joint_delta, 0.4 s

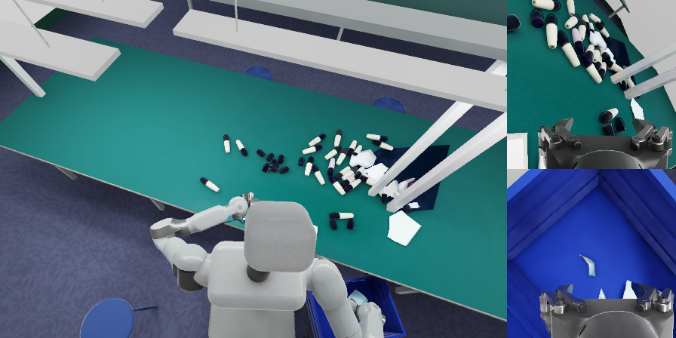R joints 53 -65 -122 85 -36 11 -41, -99 -508 -153, 3 5 -100, 88 -48 0, 88. L joints 24 -54 41 -105 -104 19 -14, 394 -155 185, 28 -87 -41, -36 -49 80, 89. Camera -115 21 1454, 49 0 -87, 3 -100 1

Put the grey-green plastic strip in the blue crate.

R368492610653569490433501 L500500500500500500500501
